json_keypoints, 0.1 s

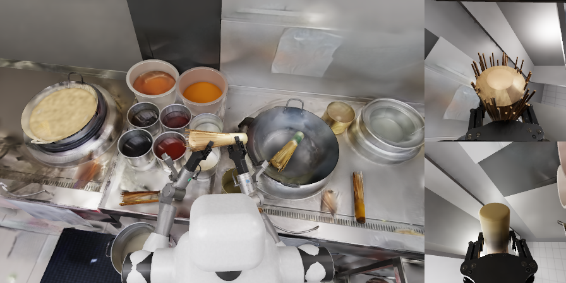R 485 -67 398, 87 27 41, 25 48 -84, 48. L 461 42 446, 56 -53 64, -82 -41 39, 57. Camera -93 42 1293, 54 -2 -84, -3 -100 1
{"right": {"points": [380.6, -99.7, 347.9, 476.3, -83.2, 426.1, 493.3, -50.8, 369.1]}, "left": {"points": [393.1, 104.8, 369.6, 429.0, 25.6, 460.8, 492.3, 57.5, 431.3]}}

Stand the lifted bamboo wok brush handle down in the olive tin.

{"right": {"points": [380.6, -99.8, 347.9, 473.2, -89.0, 436.4, 496.3, -45.0, 358.8]}, "left": {"points": [393.1, 104.5, 369.4, 445.7, 33.8, 452.8, 475.6, 48.8, 438.8]}}
